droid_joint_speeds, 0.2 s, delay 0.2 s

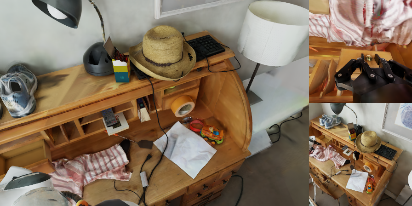R joints 55 29 -18 -110 -55 167 80, 574 470 195, 62 14 -77, -22 98 0, 43. Camera 117 89 993, 64 -21 -74, -32 -95 -1

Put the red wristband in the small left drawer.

[-0.46, -0.31, 0.28, -0.38, 0.53, -0.12, -0.63, 0.53]
